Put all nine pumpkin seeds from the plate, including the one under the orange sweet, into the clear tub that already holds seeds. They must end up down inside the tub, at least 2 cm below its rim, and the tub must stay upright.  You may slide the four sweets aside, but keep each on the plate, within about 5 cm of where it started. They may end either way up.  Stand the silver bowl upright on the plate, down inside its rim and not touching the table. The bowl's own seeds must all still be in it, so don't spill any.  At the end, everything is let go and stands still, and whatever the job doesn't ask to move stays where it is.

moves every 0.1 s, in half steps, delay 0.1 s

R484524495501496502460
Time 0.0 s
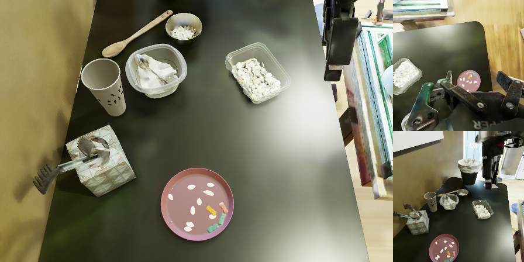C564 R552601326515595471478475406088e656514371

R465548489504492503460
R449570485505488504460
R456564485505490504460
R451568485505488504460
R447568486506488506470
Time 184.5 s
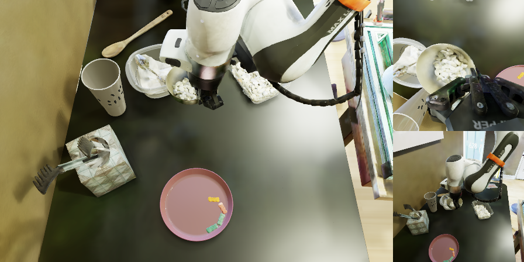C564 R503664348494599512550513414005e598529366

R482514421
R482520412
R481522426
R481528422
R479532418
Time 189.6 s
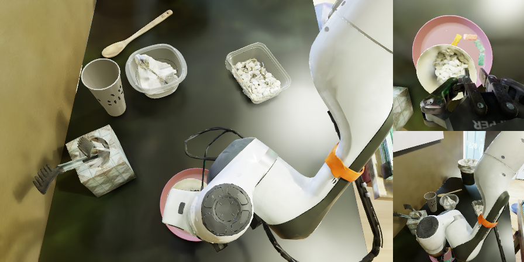C564 R503694284492599513550515415036e582558336

R511432492499500498508
R514402488
R521382489
R525376491
R530378493
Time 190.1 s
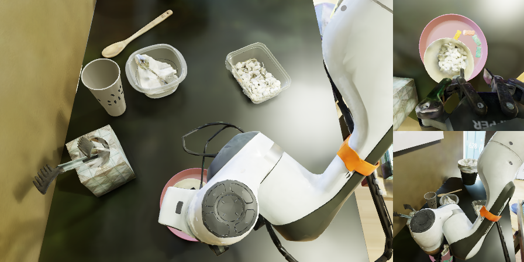C564 R502680281491599513550516415045e585552337

R529416498
R526452502
R522484506
R519502506499498494500
R514504504
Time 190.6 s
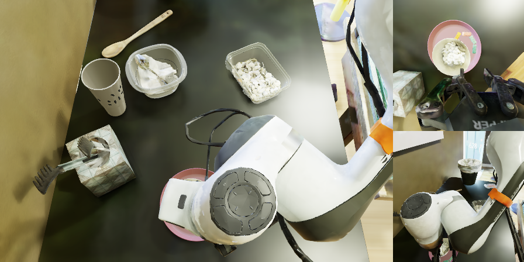C564 R505670281492599513550515415045e589545339

R507498501
R501494497
R498492496
R498494496
R499496498
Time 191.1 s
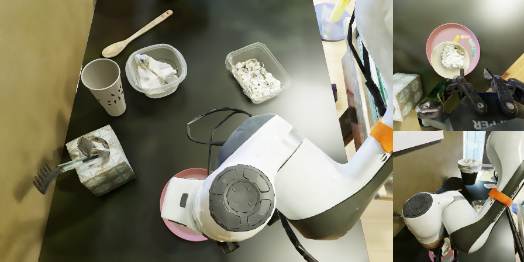C564 R506669281493599513550514415045e589545339

hold
hold
hold
hold
hold
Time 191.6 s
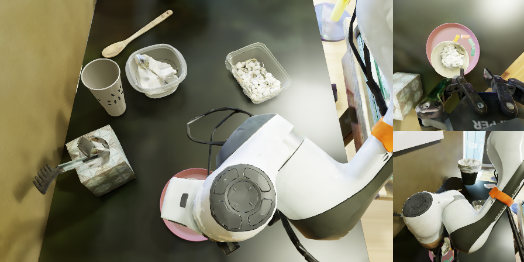C564 R506669281493599512551514415045e590545339

hold
hold
hold
hold
hold
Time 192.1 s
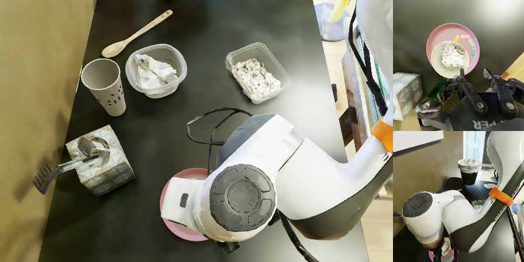C564 R506669281493599513551514415045e590545339

hold
hold
hold
hold
hold
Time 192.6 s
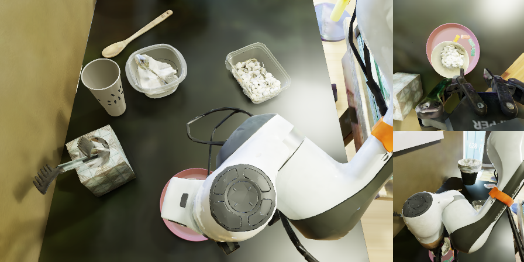C564 R506669281493599513551514415045e590545339

done
